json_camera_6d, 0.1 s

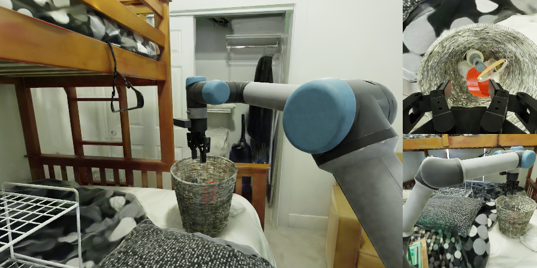R -11 91 828, 3 98 20, -54 -16 83, 56. Camera 592, -1 -98 -20
{"arm": {"position": [-0.011, 0.091, 0.828], "rotation": [-0.842, 0.134, -0.523, -0.539, -0.155, 0.828], "gripper": 0.056}}

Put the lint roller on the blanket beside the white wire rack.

{"arm": {"position": [-0.027, 0.095, 0.843], "rotation": [-0.767, 0.156, -0.622, -0.640, -0.129, 0.757], "gripper": 0.056}}
